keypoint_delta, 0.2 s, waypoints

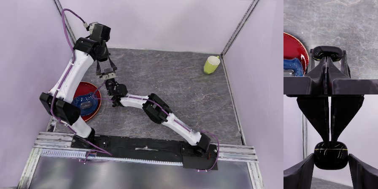R -204 647 593, -25 -67 70, 95 -1 32, 54. L -206 612 593, -24 64 73, 94 -3 34, 0. Camera 919, 1 87 50, 100 -1 0

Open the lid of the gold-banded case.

R501497500539498511461499485 L500502508500497501500497502
